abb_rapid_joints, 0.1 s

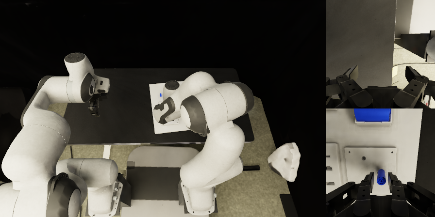R joints 15 6 5 -154 -3 160 61, 389 -112 55, 0 0 -100, -100 -10 0, 27. L joints -1 -40 1 -154 1 112 44, 324 250 297, -4 1 -100, -100 0 4, 85. Camera -182 -46 1140, 50 -2 -86, -3 -100 1
T_ROB_R: MoveAbsJ [14.5,6.4,4.9,-153.9,-2.8,160.4,61.1], vmax, fine, tool0;
T_ROB_R: g_MoveTo 27.0;
T_ROB_L: MoveAbsJ [-0.5,-39.7,0.5,-153.6,0.6,111.6,44.4], vmax, fine, tool0;
T_ROB_L: g_MoveTo 84.9;

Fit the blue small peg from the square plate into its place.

T_ROB_R: MoveAbsJ [13.9,2.2,4.6,-153.3,-1.3,155.6,58.8], vmax, fine, tool0;
